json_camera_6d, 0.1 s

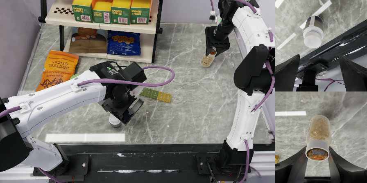R 339 -180 811, -1 26 96, 100 1 1, 39. L -76 85 652, 5 37 93, 78 57 -27, 77. Camera 755, 2 -45 -89
{"right": {"position": [0.339, -0.180, 0.811], "rotation": [0.002, -0.965, 0.263, 1.000, 0.006, 0.012], "gripper": 0.039}, "left": {"position": [-0.076, 0.085, 0.652], "rotation": [0.630, -0.731, 0.261, 0.775, 0.571, -0.271], "gripper": 0.077}}

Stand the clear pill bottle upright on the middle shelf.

{"right": {"position": [0.320, -0.175, 0.774], "rotation": [0.032, -0.965, 0.259, 0.999, 0.036, 0.010], "gripper": 0.000}, "left": {"position": [-0.067, 0.080, 0.643], "rotation": [0.577, -0.806, 0.132, 0.809, 0.542, -0.230], "gripper": 0.078}}
